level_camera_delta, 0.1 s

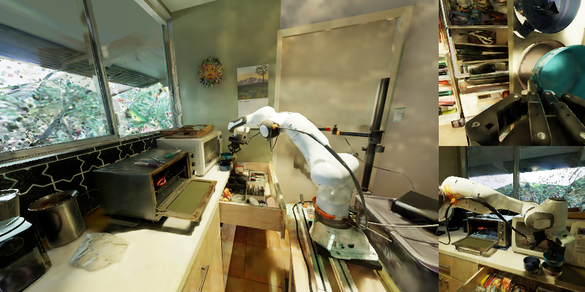R 104 377 1245, -27 96 8, -92 -28 26, 3. Camera 480, -1 23 97, 100 5 0

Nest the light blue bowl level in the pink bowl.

R499515498500500500497
